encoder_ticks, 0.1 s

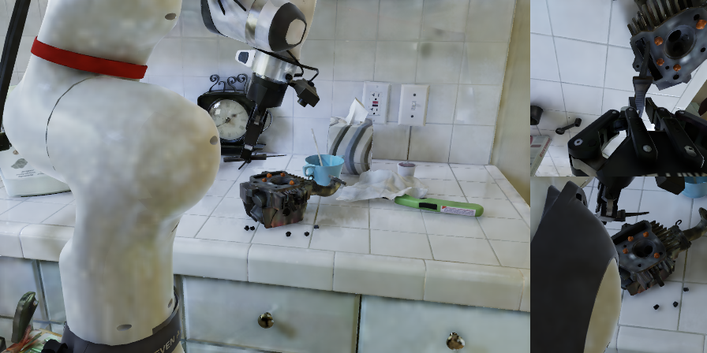R joints -22 14 24 -120 14 128 -114, 553 67 132, -8 30 -95, -96 -27 -1, 21. Camera -369 -282 429, 89 30 -34, 32 -95 0
1795,2204,2319,682,2210,3506,751,21

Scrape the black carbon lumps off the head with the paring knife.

1838,2298,2313,791,2170,3500,834,0
